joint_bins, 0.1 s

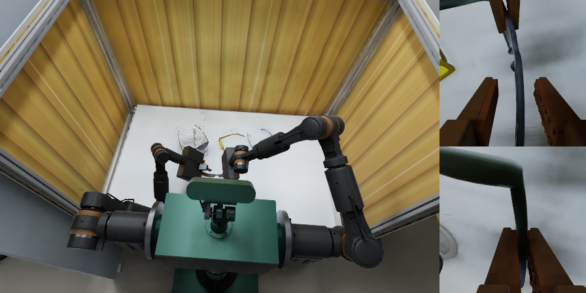R joints 24 108 129 93 116 -24 -10, 336 -7 121, 8 21 -97, -98 -15 -12, 4. L joints -95 -123 123 -130 -16 124 54, 335 67 129, 1 -73 -69, -99 11 -13, 22. Camera -179 0 1198, 53 2 -85, 7 -100 2

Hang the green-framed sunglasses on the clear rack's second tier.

128 128 128 128 128 128 128 6 129 129 127 128 127 126 130 58
